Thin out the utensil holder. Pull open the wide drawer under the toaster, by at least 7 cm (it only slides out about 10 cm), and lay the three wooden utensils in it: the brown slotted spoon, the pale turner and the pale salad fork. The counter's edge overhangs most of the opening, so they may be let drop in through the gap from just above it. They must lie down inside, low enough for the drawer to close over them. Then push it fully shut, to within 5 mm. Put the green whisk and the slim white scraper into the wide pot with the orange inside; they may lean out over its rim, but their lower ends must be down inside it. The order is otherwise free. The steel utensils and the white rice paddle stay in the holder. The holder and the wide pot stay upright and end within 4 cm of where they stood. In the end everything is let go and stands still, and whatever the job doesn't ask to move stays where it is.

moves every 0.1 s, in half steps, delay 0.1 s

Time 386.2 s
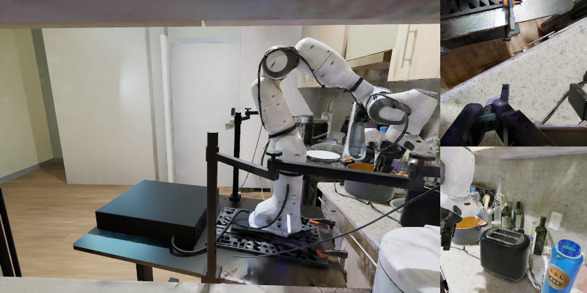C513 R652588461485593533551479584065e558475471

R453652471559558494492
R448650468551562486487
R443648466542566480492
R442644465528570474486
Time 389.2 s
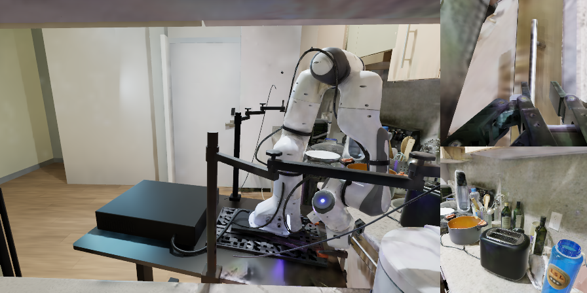C513 R635642446561568541574433502028e601482445

R513542490482528487500
R518542490480526486500
R527540490482524485500
R534538489483522483500
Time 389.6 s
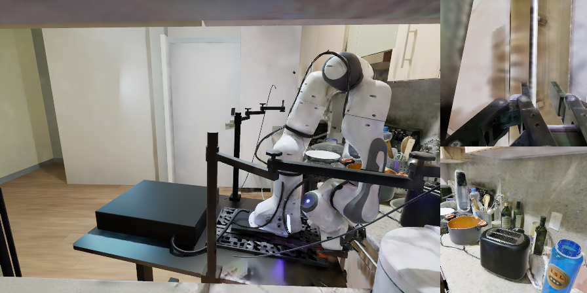C513 R639647442571566523568427499028e608487442

R533536496489514486500
R530536501493508487500
R523532506499504493500
R517528508
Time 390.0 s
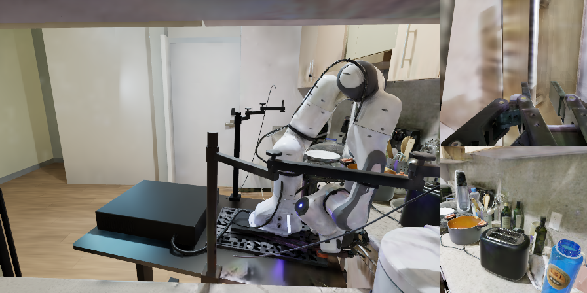C513 R644651440578561511562421498028e617494439

R513522510
R511514511e506512486
R511510511501498501493e499506487
R511506511501498501493
